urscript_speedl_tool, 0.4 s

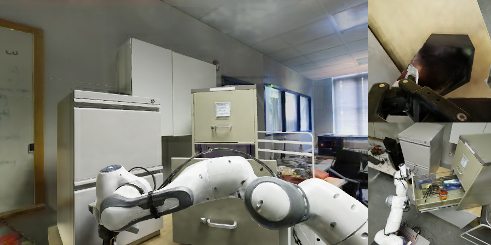R -274 470 643, -10 98 16, 16 18 -97, 88. Camera 545, 0 -2 100, 100 2 0

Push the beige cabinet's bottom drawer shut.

speedl(in_tool([0.031, 0.037, -0.208, 0.12, 0.05, -0.11]), a=5)
rq_move(0)
